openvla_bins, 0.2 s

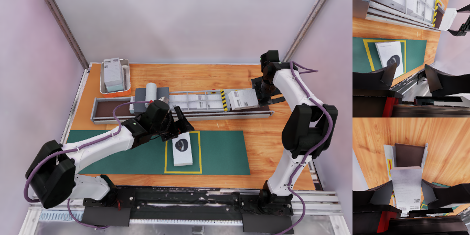R 372 -93 900, 33 22 92, 17 94 -29, 79. L 29 55 805, 62 -8 78, 71 -38 -60, 86. Camera 855, -2 -51 -86

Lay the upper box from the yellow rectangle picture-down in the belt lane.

136 123 139 114 142 131 198 121 137 128 130 114 132 255
